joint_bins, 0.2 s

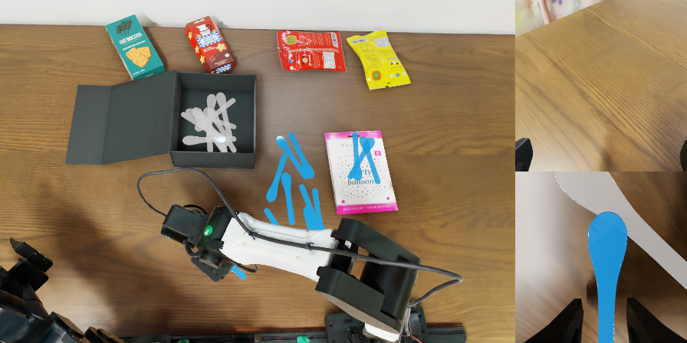R joints 61 111 67 -46 0 16, 170 42 23, 1 1 -100, 70 -71 0, 28. L joints 49 29 12 -11 8 3, 181 430 141, 67 59 -46, 66 -75 1, 90. Camera 31 45 924, 33 -10 -94, -11 -99 7

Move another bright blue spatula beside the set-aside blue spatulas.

128 128 129 127 129 128 77 128 128 128 128 128 128 255
